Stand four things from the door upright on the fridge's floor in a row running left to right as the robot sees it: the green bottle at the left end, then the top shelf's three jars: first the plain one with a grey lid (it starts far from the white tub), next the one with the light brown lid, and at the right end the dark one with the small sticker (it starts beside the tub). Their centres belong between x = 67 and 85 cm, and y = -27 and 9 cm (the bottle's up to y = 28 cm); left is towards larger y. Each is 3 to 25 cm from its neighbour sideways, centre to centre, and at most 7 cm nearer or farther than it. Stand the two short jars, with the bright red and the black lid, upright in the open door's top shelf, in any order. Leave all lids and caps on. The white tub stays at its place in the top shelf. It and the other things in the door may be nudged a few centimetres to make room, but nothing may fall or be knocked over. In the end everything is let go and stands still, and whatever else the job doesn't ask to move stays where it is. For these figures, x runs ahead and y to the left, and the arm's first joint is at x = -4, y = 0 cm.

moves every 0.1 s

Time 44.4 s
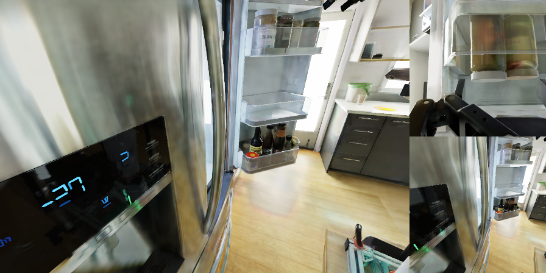C526 R617465436470551581406497467084e639515296

R494484528503495498500
R495486523503495498500
R495487520503495498500
R494488519503495498500
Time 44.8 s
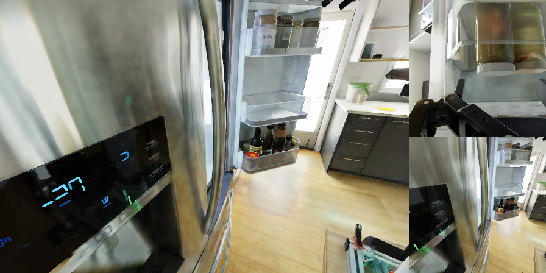C526 R618463440469551580406497466084e637515303

R494489520503495498500
R494490520503495498500
R493491519503496498500
R491493516504496497500
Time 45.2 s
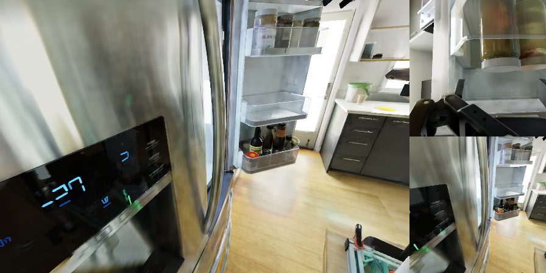C526 R620462443468550580406497465084e636515307

R490494514504496497500
R489494512503496498500
R490494511503496498500
R490494511503496498500
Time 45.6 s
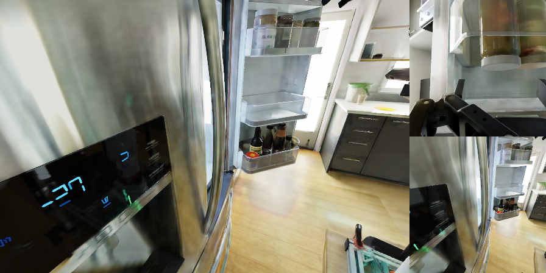C526 R619461443468550580407498464084e636515308

R492496510503497498500
R494498508502498499500
R497498505
R500498502
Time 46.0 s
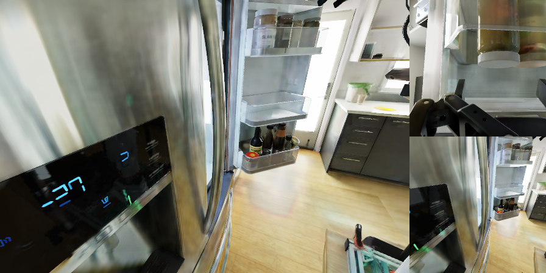C526 R617461446466549580408500462084e635516311

R502498500
R502499498
hold
hold
